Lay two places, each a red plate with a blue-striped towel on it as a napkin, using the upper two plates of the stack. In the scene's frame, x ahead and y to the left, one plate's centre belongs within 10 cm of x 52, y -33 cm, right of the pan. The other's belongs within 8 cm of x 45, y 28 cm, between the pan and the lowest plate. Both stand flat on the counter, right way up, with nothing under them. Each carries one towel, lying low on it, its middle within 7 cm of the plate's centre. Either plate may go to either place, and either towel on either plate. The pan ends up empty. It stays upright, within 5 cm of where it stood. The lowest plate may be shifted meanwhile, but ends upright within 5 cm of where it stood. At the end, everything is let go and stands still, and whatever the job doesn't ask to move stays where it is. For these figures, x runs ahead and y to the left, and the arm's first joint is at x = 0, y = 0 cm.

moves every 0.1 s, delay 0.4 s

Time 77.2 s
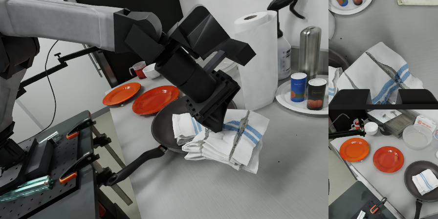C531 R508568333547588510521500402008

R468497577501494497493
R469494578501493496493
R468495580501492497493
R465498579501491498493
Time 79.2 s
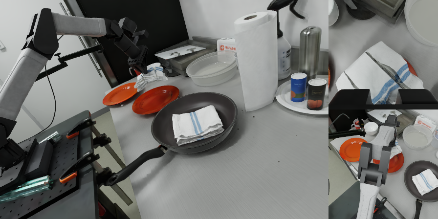C531 R453571457527588538582499443008

R496545499
R495545497
R493540495498499503540
R491535493497499503540
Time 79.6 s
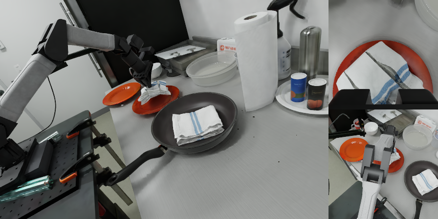C531 R451587455525590535582499443008

R491529492497500503540
R492525493497500503533
R492526493497500503514
R491526492497500503508
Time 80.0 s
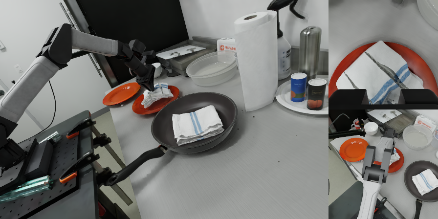C531 R452592457526589537582499443024

R491524492497500503500
R492519493497499503500
R494511496498500502500
R497502499
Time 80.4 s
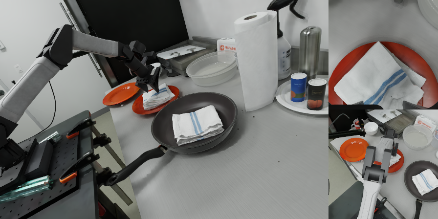C531 R452594457526589537582499443068

R499497501
R500496501
R500496501
R501496501
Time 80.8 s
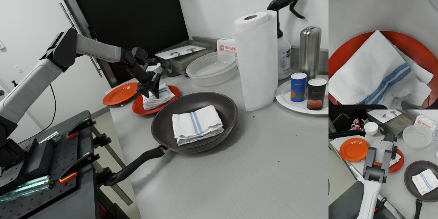C531 R451600454524591534582499443066

R501496501
R501496501
R500496501
R500496501
R501496501
R501496501
R501496501
R500497501
R500497501
R500485500
R500474499
R498453497501500500506
R498435498502500500506
R491434494506506502500
R483443491509511504500
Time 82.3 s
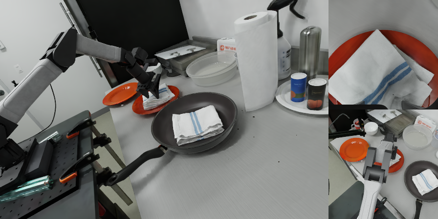C531 R450600454524591534582500443066

R468470480513520510495
R462493477517526514495
R456508475521532517494
R458508479525537517500
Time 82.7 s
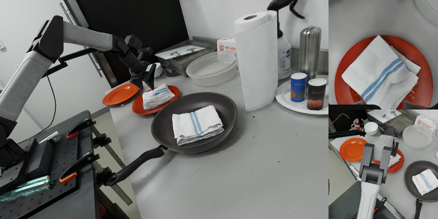C531 R448583452524591534580501440073

R460502491529539516490
R463495505531541514500
R464493531529536513500
R462494550526530513505
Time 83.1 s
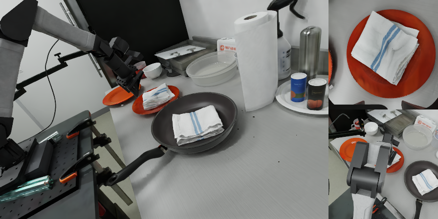C531 R431582437518592536562518423062

R461497568521521513500
R461503570516516513500
R464515563509513515500
R465519559505512515500
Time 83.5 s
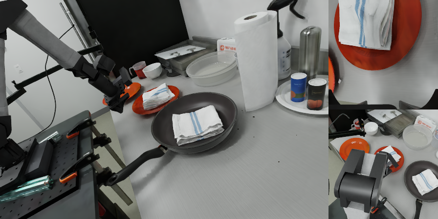C531 R414587430518588544524539411057

R470519551503510513500
R472519543500508512500
R479522530497506510500
R485527521493504508500
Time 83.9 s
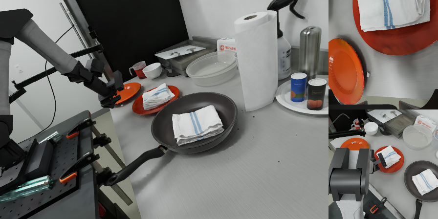C531 R400587447513583553508553415056

R491524509493503506500
R495520501494502504500
R496516495495501503500
R497514496496500502500
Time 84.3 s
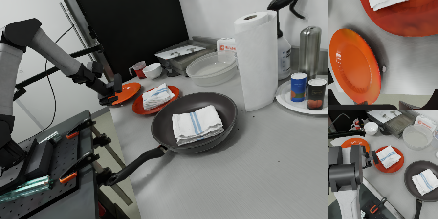C531 R391590463508582556497557418056

R497513498
R498512499
R498510500
R498506499
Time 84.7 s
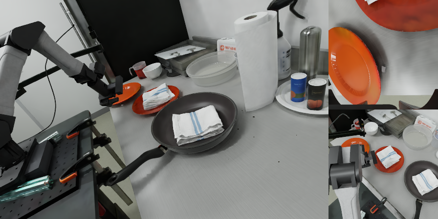C531 R389593466506585553492553416056

R498502501
R499499502
R500498502
hold
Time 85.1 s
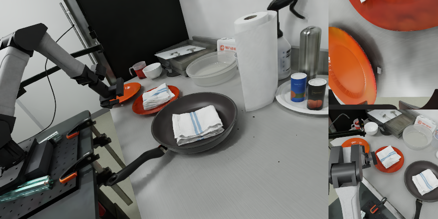C531 R389596465505586551492551414056

hold
hold
R500504508
R501508515
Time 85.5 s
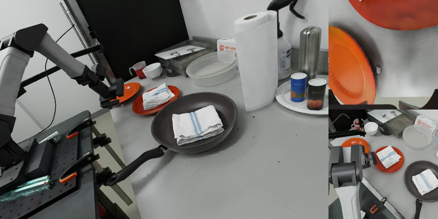C531 R388596465504586550492551414056

R501512522
R500515522
R500515517
R500514513
R501512507
R502511505
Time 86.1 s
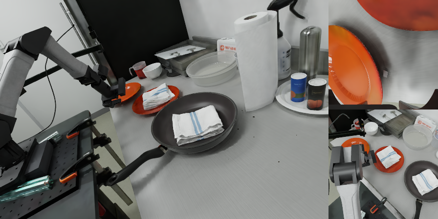C531 R389598471504585552493553415056

R502508501
R502506498
R501504497
R501504497
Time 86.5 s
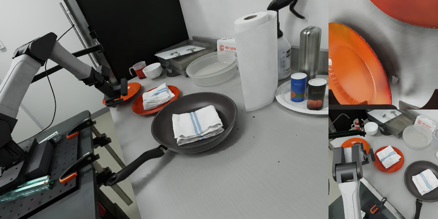C531 R388601477504585553493553415056

R501503498
R502503498
R502503498
R501502499
